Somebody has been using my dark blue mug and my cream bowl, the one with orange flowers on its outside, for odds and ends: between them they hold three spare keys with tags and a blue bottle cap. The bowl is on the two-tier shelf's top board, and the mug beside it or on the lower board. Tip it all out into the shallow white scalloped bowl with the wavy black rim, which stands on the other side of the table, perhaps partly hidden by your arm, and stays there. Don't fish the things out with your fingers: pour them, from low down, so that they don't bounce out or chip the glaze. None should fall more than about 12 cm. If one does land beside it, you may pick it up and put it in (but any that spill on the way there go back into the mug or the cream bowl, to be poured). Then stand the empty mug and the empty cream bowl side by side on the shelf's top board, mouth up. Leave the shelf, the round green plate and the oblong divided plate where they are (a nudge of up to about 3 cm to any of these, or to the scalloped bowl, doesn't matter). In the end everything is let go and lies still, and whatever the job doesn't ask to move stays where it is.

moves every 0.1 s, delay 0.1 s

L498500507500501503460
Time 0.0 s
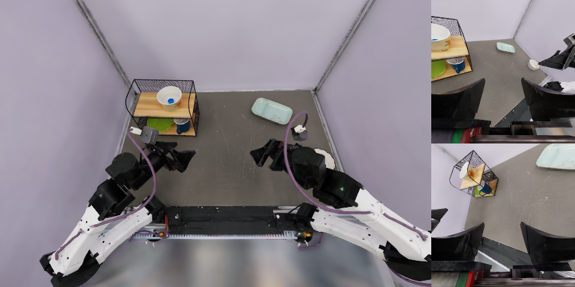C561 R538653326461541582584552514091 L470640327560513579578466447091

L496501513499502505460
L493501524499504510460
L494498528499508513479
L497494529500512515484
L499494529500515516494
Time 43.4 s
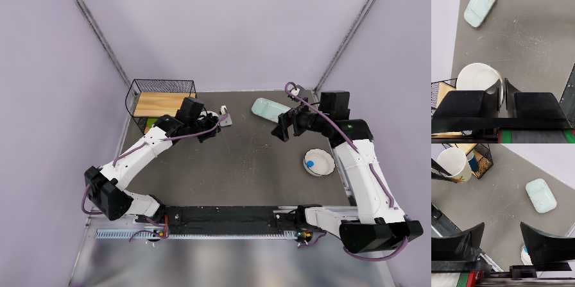C561 R559649352448557564580506560090 L494665355565568535525524406009

R544494490509529500500 L457510497493499504492
R545495490509530500500 L458510497493499503492
R546495489509530500500 L459508497493499503492
R545495489509530500500 L460505497494500502492
R546494488509530500500 L460503498494500501492
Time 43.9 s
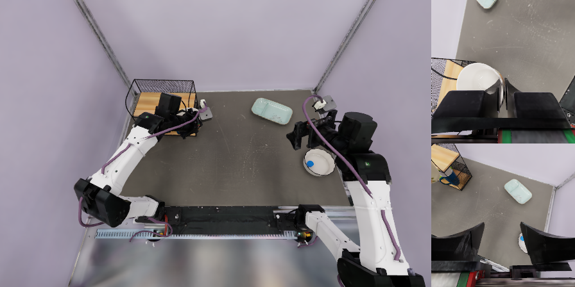C561 R573643342473544585595498532090 L476663359559569541534524409009

R547494488509530500500 L462499499495500500492
R547494488509530500500 L463497500495500499492
R547495487509530501500 L464497500495500499492
R547494487509529501500 L465498499495501499492
R548493486509529501500 L465500500494501499492
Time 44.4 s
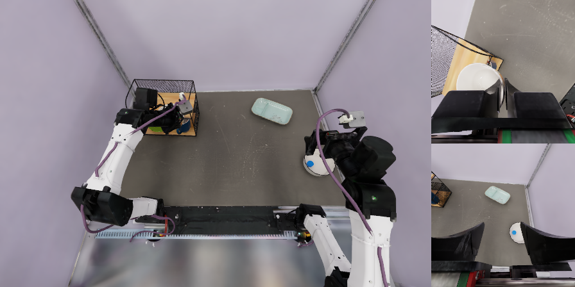C561 R586639334499531595600494502090 L460660363554570547542525413009

R547492486510529501500 L466502501493501498492
R546493486509528501500 L467505502492500497492
R545493486509527501500 L468507503492500497492
R541493488508524501500 L469508505492500496492
R534494491508520501500 L470507509492500496492
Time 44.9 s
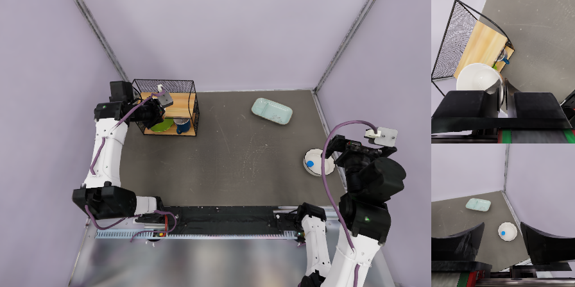C561 R603633323535514592594496465090 L441653367548569554551528419009

R522498498505512502500 L474508517493499495492
R513500503502507502500 L478510522493499495492
R509501507500503502500 L485513528493499494492
R508503507499502502500 L490515533493498494492
R508503507499502502500 L496517537494497494492
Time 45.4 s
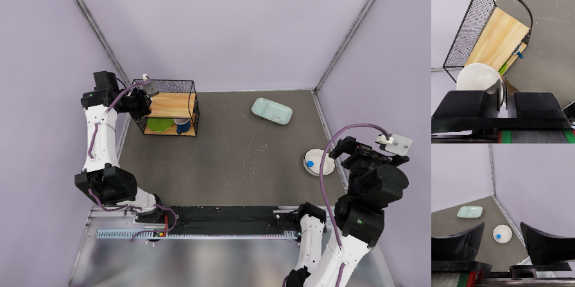C561 R608632320547509588588498453090 L428651377543569558557529423009

R507503507499502502500 L500519540494496494492
R505504508 L503519544495495494492
R505504506 L504519545496495496492
R503504504 L507518534496497496492
R501502501 L507522528496498497492
